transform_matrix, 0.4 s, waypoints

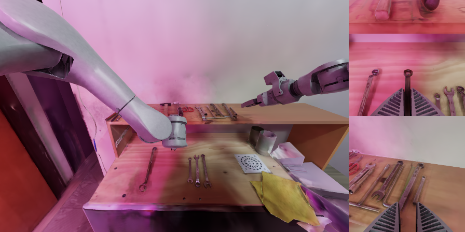R 701 -358 376, 81 22 -55, 26 -96 -1, 27. L 611 32 201, 75 3 -66, 2 -100 -2, 9. Base. Camera 48 18 611, 91 1 -41, 1 -100 -1
right matrix: 0.530 0.262 0.806 0.701 0.140 -0.965 0.222 -0.358 0.836 -0.005 -0.549 0.376; gripper: 0.027
left matrix: 0.660 0.023 0.751 0.611 0.001 -1.000 0.030 0.032 0.751 -0.019 -0.660 0.201; gripper: 0.009
base: 0.000 0.000 0.000

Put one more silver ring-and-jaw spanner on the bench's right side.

right matrix: 0.529 0.265 0.806 0.701 0.141 -0.964 0.224 -0.358 0.837 -0.005 -0.547 0.375
left matrix: 0.588 0.016 0.808 0.624 -0.018 -0.999 0.033 0.015 0.808 -0.034 -0.588 0.065; gripper: 0.000
